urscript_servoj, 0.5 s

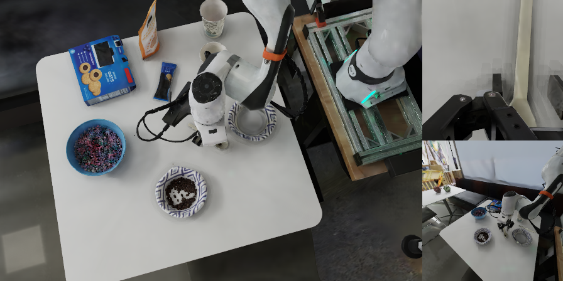R joints -50 38 50 -130 -55 144 -90, 505 43 17, 0 0 -100, -74 -67 0, 46. Camera 590 391 1126, -7 -28 -96, -97 26 0
servoj([-0.8770, 0.6708, 0.8774, -2.2776, -0.9621, 2.5157, -1.5764])
rq_move(123)

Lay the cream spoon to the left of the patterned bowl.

servoj([-0.8741, 0.6809, 0.8768, -2.2637, -0.9668, 2.5123, -1.5838])
